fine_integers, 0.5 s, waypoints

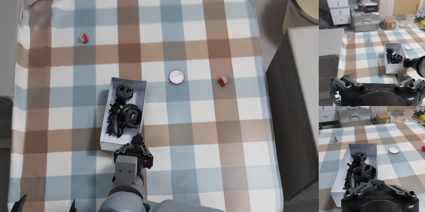R 480 19 71, 78 -13 -61, -17 -99 -1, 2. L 304 204 217, 81 -12 -57, -15 -99 -2, 101. Camera 110 -14 1171, 38 -2 -93, -5 -100 0
48050,1882,7150,27489,-2417,13516,220,30396,20372,21730,27233,-2222,14284,10100

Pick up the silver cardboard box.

48090,1661,5817,27425,-2431,13487,1962,30396,20372,21730,27233,-2222,14284,10100
